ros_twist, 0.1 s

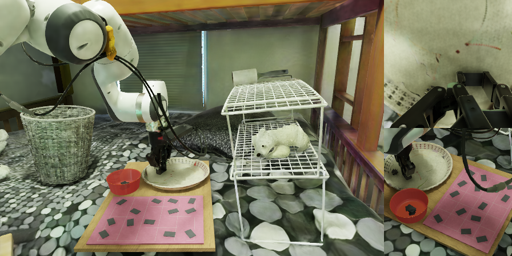R 597 342 40, 1 1 -100, -89 -46 -1, 29. Camera 225 -512 488, 50 82 -29, 85 -53 -4

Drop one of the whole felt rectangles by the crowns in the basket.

twist: {linear: {x: 0.000, y: 0.000, z: 0.000}, angular: {x: 0.00, y: 0.00, z: 0.00}}
gripper: {position: 0.000}
